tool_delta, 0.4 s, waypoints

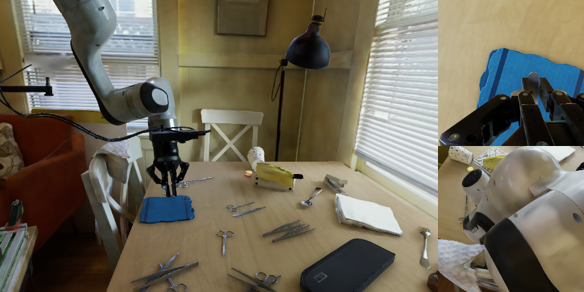R -133 360 753, 17 93 -34, -89 -1 -46, 12. Camera 432, 1 27 96, 100 -3 0

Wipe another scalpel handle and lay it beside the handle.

R500498506499504505488
